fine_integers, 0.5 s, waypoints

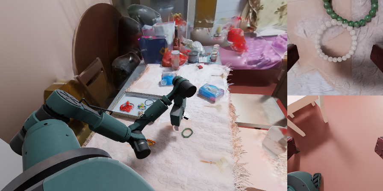R 353 -413 39, 64 1 -77, -1 -100 -3, 86. L 582 365 48, 1 0 -100, -91 -42 -1, 77. Base. Head 52 42. Camera 189 40 668, 42 67 -62, 76 -63 -16
35301,-41280,3941,-29357,352,-10598,8600,58210,36541,4771,-26444,16916,-170,7691,0,0,0,9103,7404

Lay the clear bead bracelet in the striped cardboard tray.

35301,-41279,3941,-29361,350,-10585,8600,58022,36536,1879,-26454,17034,-196,7760,0,0,-3,9085,7406
